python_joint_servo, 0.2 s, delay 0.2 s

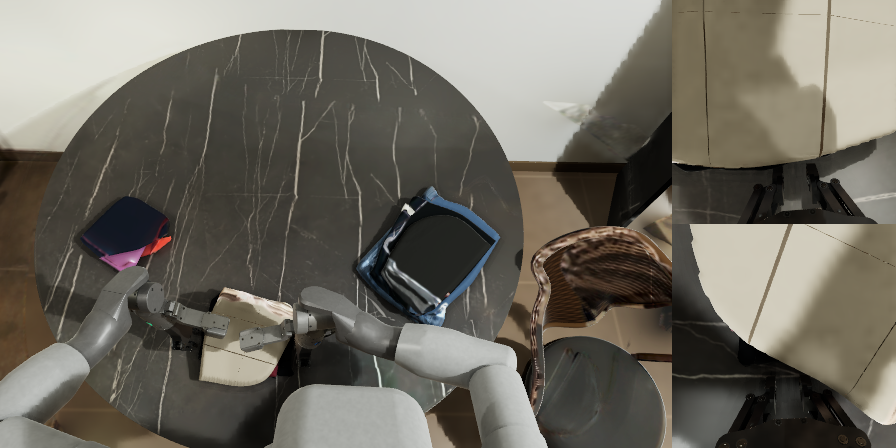R joints 57 0 -90 -71 0 55 57, 328 120 13, -3 15 -99, 97 23 0, 23. L joints -53 72 82 -91 -7 8 -60, 340 360 26, -3 -23 -97, -100 9 1, 22. Camera 19 34 1240, 47 2 -88, 8 -100 2
right.servo_j([0.988, -0.001, -1.569, -1.235, -0.004, 0.965, 0.995])
right.gripper.move(0.023)
left.servo_j([-0.925, 1.264, 1.439, -1.587, -0.116, 0.131, -1.056])
left.gripper.move(0.022)

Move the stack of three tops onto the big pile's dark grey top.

left.servo_j([-0.935, 1.273, 1.431, -1.605, -0.126, 0.135, -1.067])
left.gripper.move(0.024)
